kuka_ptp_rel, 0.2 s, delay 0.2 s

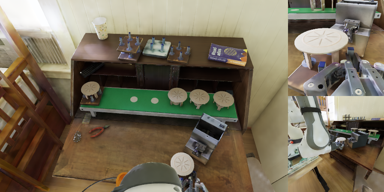R joints -91 25 2 -150 106 104 6, 232 -405 57, 93 -28 -22, -29 -96 -1, 13. Camera -18 -202 947, 64 -1 -77, -6 -100 -4

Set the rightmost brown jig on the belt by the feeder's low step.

PTP_REL {A1 -0.02, A2 1.24, A3 0.04, A4 0.50, A5 0.39, A6 -0.02, A7 -0.95}
GRIP(0.0)
